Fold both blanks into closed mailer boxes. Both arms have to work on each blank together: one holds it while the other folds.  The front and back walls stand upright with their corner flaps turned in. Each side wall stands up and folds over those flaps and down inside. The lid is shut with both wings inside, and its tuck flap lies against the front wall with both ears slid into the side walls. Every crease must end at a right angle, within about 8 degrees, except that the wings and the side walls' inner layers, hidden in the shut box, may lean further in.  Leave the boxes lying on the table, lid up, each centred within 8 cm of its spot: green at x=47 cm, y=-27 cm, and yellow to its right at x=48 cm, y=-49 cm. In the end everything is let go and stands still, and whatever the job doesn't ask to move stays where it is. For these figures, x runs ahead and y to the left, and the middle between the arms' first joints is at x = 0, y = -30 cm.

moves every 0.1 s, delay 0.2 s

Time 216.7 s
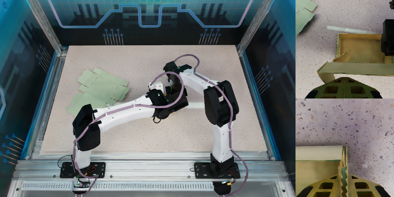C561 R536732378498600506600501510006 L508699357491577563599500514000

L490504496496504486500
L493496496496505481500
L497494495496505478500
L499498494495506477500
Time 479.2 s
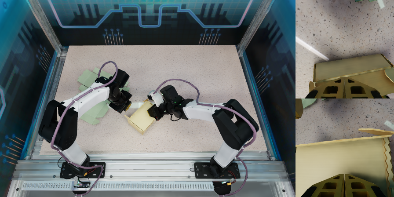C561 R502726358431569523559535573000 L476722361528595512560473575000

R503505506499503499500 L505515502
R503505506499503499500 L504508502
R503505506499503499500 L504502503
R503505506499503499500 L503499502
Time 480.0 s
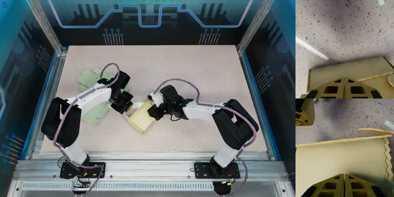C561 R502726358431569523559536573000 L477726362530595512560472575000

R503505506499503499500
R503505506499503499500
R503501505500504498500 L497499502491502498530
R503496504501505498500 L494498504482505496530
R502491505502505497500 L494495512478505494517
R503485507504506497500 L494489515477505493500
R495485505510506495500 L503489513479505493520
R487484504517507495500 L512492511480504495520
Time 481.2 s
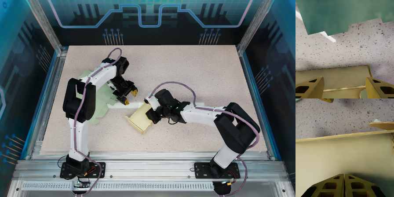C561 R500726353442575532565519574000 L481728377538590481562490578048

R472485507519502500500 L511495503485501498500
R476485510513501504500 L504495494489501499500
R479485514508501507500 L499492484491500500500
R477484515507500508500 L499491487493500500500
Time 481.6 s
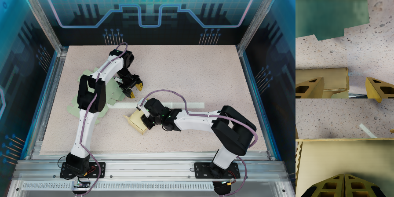C561 R495727351449575543566502575000 L486729384541587473563495578048

R475485517507500508500 L499492490495500500500
R475485517507500508500 L499492491495500500500
R475486518506500508500 L499492492496500500500
R475486518506500508500 L499493493496500500500
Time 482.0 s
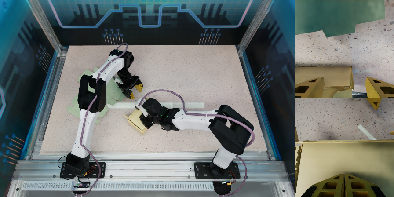C561 R494727352449574543566501575000 L486729383541587471563497578048

R475486518506500508500 L500494496
R476486518506500508500 L500495499
R478486516506500508500
R481486515506500507500
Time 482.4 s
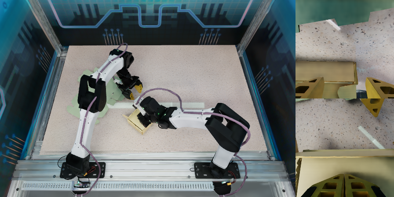C561 R491727354449574544566502575000 L486727381541585468563500578048

R483486513506500507500
R483486513506500508500 L500502500
R483486513506500508500 L501502501
R483486513506500508500 L501502501
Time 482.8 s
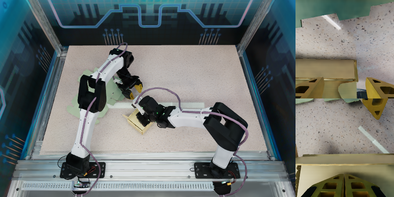C561 R490727355449574544566502575000 L486727381541585467563500578048

R483486513506500507500 L500502501
R483486513506500507500 L500502501
R483486513506500508500 L500502500
R483486513506500508500 L500502500
R483486513506500508500 L500502500
R484486512506500507500 L500502500
R484486512506500507500 L500502500
R484486512506500507500 L500502500
R484486513506500508500 L500502501
R500500500500500500500 L500500500
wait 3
R502493499501500501500
R504485497502500503500
R505478496503501504500
R504471497505501506500
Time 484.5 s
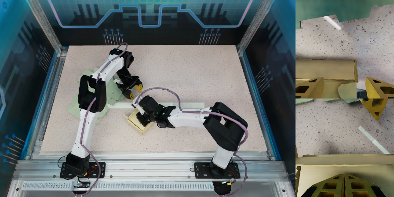C561 R491727354449575543566502575000 L486727381541585467563500578048

R498471501506501507500
R492471506507501509500
R488472510508501510500
R486472511508501511500
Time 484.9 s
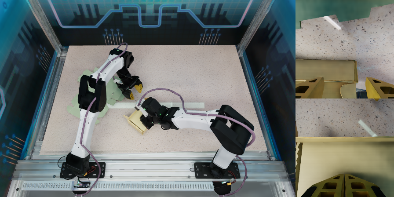C561 R495727350453578540566501575000 L486727381541585467563500578048

R486471512509501511500
R486471512509501511500
R485472512508501511500
R484473512508501511500
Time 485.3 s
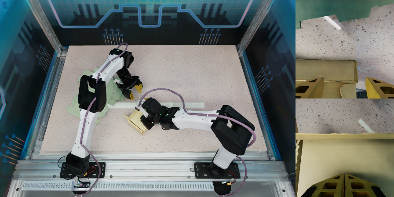C561 R496727350453579540566501575000 L486727381541585467563500578048

R483473512508501511500
R483475512508501510500
R484478512507501510500
R486482512506501508500
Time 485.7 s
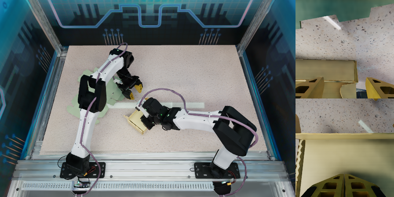C561 R496725350452577541565501576000 L486727381541585467563500578048

R489485511505501507500
R491487509504501505500
R494490507503501504500
R496493505502501503500
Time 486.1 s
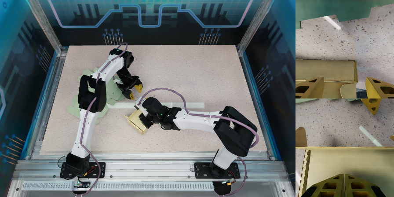C561 R493722351448574543565502576000 L486727381541585467563500578048

R497494504
R498496503
R499497502
hold
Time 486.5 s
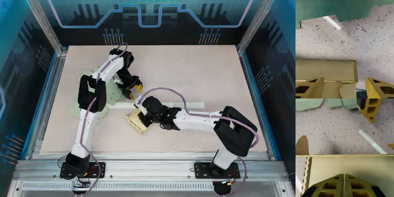C561 R492720352446571545566502575000 L486727381541585467563500578048

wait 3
R498503502
R495505505501500501500
R494508507
R493513508
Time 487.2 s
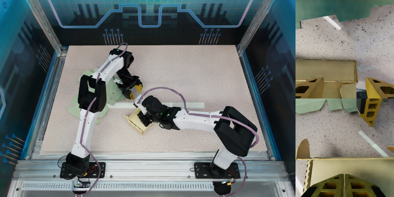C561 R491720353445570546566502575000 L486727381541585467563500578048

R496516506
R499517504
R499515504499500497500
R498514505499500497500
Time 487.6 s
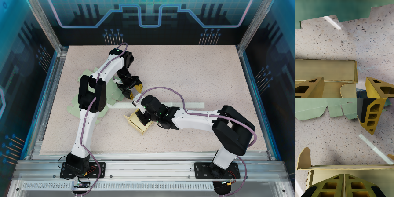C561 R489719354444568547566503575000 L486727381541585467563500578048

R496515507498500497500
R496515507498500497500
R496516507498500497500
R497517506498499496500
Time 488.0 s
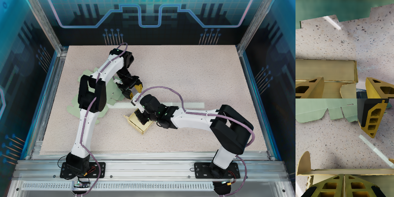C561 R488719355443567547566503575000 L486727381541585467563500578048

R497517506498499496500
R498517506498499496500
R500518504498499496500
R502518502498499496500
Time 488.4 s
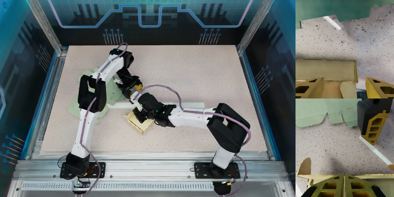C561 R485718358443567548566503575000 L486727381541585467563500578048

R503519501498499496500
R503518501498499496500
R502518501498499496500
R502518501498499496500
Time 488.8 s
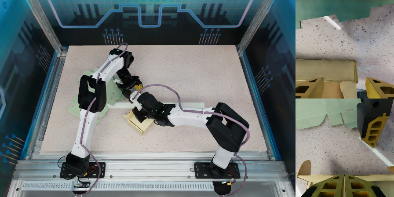C561 R485718358443567548566503575000 L486727381541585467563500578048

R502515501498499496500
R501508500
R500502500
hold
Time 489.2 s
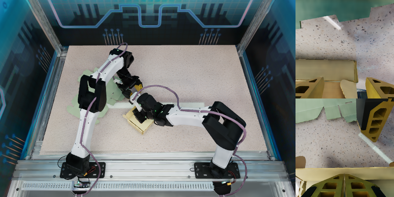C561 R486723358445569547567502575000 L486727381541585467563500578048

hold
hold
R501502499
R501502499
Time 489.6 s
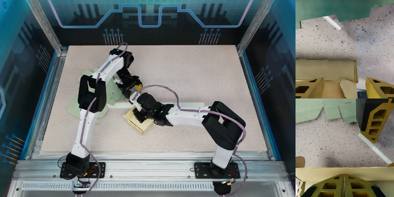C561 R486722359445569547566501575000 L486727381541585467563500578048

R502502498 L505504499
R502502498 L510508498501500500500
R503502497 L514511497
R503502497 L517512494
R503502497 L520506494
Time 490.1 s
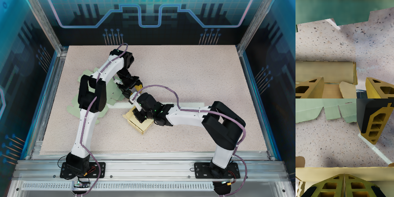C561 R486722359445569547566501575000 L487729380540585467563500578048

R503502497 L519502493
R503502497 L514498496
R503502497 L508496497
R503502497 L506495501
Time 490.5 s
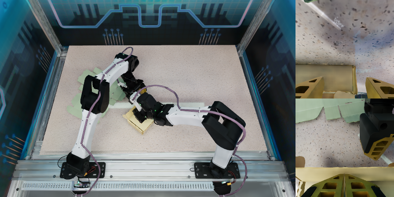C561 R486722359445569547566501575000 L491732378539586467564501577048

R503502497 L506494503
R503502497 L505494504500500499495
R503502497 L505495506501500499495
R502501498 L504496506500502499492
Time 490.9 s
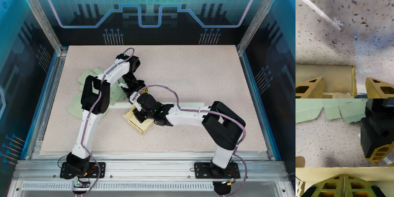C561 R486723359445569547566501575000 L492732378540586467563500578047

R501499499 L501501502498503500494
R500497499 L500504500497503501490
R500497499 L498511498495504502492
R500497500 L498515496494504502490
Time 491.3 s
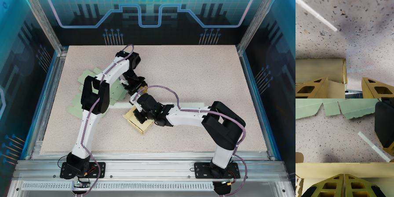C561 R486724358446570546566501575000 L494728381541586472563495577037

R499496500 L498516497494505503491
R499496500 L499514495494504503490
R499497500 L499512496495504502491
L498512494495503502494
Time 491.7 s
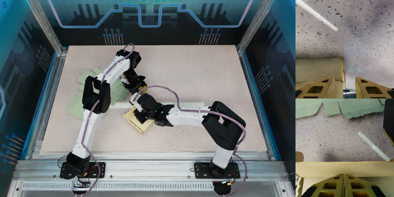C561 R487723358446570546566501575000 L494728382541586470565495575021

L499513494495503502500
L499514495495502503500
L499514495495502503500
L499514495495502502500
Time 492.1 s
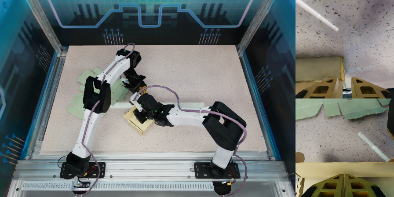C561 R487723358446570547566501575000 L494727382541586470566495575016

L499513495496502502500
L499508495497502502500
L500502498
hold
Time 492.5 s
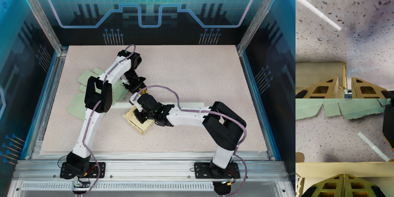C561 R487723358446570547566501575000 L494731381539586466567499574016

hold
hold
hold
hold
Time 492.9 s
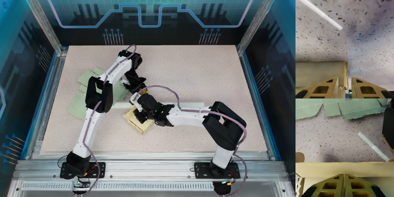C561 R487723358446570547566501575000 L494730380538585465568500573016

L498505501501498500508
L496509502501496500508
L496509500501495500531
L496501501503494499527
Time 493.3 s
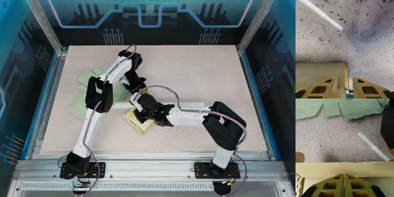C561 R487723358446570547566501575000 L494731380538585464568501573021

L498492504505494498513
L499484505506494497500
L504478506508494496500
L507478503507495497500
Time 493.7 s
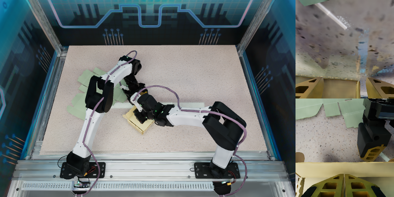C561 R487723358446570547566501575000 L492738376536585461567506574049

L510478502506496497500
L512479501506496497500
L511480501506497497500
L508480502506497496500
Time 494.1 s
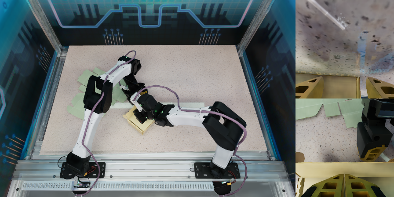C561 R487723358446570547566501575000 L493737376537585463565505576049

L505480505506497496500
L503481506505497496500
L503481506505497496500
L503481506505497496500
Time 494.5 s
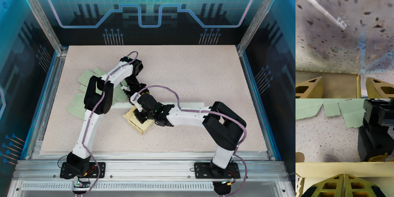C561 R487723358446570547566501575000 L494736375536585463565505576049

L503482505505497497500
L503487504503498497500
L502493502
hold
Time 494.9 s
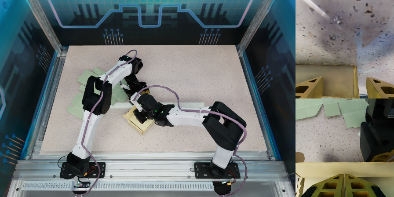C561 R487723358446570547566501575000 L495732376539586468564500577049

L501502499
L501502499
L501502499
L500502499
